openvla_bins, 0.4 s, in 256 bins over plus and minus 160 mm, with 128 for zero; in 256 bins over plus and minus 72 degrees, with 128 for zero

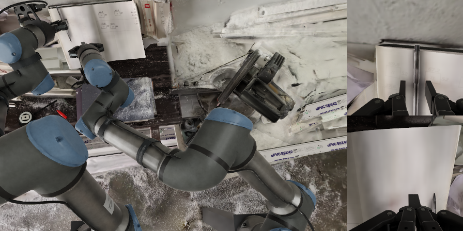R -353 -276 959, -43 -50 75, -90 30 -31, 1. L -428 -355 935, 13 -56 82, 97 -9 -21, 27. Camera 1030, 7 -29 -95

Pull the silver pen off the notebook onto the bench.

128 128 128 128 128 128 1 128 127 128 128 128 128 71
